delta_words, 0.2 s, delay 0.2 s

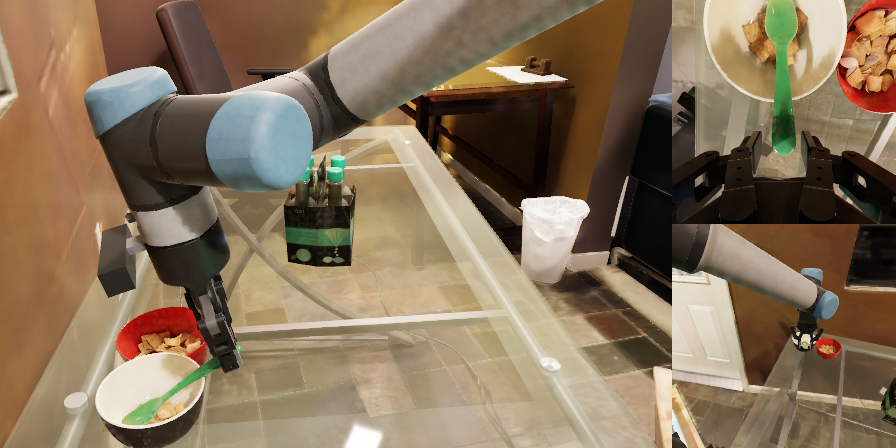R -122 399 499, 19 98 6, -30 0 95, 36. Camera 497, 0 45 89, 100 0 0

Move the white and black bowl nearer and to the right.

R left 4 up 17 near 3 tipaway 0 open 1
